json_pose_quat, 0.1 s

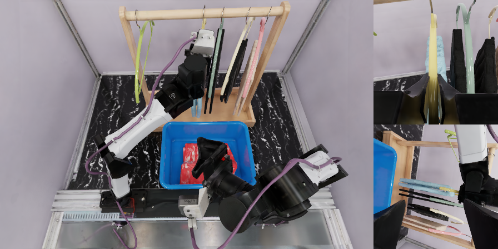R 32 -15 458, 61 70 -35, 33 18 93, 85. L 390 -22 476, 99 -13 4, -13 -99 -5, 11. Camera -165 22 957, 50 0 -87, -1 -100 -1
{"right": {"position": [0.032, -0.015, 0.458], "rotation": [0.164, 0.339, 0.750, 0.544], "gripper": 0.085}, "left": {"position": [0.390, -0.022, 0.476], "rotation": [0.031, 0.691, -0.063, 0.719], "gripper": 0.011}}

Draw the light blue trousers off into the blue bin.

{"right": {"gripper": 0.086}, "left": {"position": [0.380, -0.016, 0.496], "rotation": [0.038, 0.684, -0.050, 0.727], "gripper": 0.000}}
